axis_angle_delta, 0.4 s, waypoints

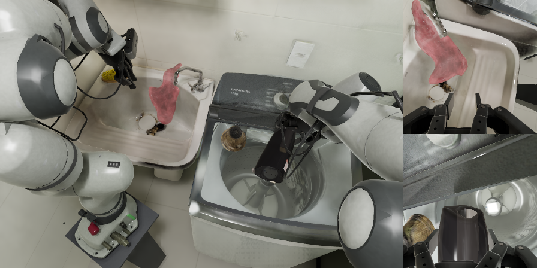R 514 -73 493, -2 33 -94, 12 -94 -33, 79. L 380 501 554, 13 -28 -95, -81 -58 6, 38. Camera -61 -96 1282, 45 29 -84, 55 -84 0

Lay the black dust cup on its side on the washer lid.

right position: 0.6 -0.5 -3.7; rotation: 0.50 -0.30 0.81 0.9; gripper: 4.0
left position: 1.2 5.8 -1.8; rotation: 0.70 0.46 0.55 1.9; gripper: 4.5
